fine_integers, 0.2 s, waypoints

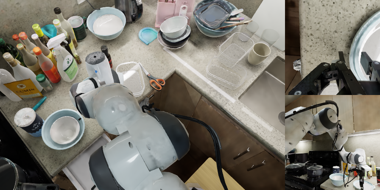R 638 -178 26, -1 0 -100, 100 9 0, 35. Camera 173 30 1000, 34 -32 -88, -68 -73 0
63815,-17825,2600,-21111,-23196,32,3471

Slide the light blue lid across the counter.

64111,-17898,2278,-21116,-23221,19,3362
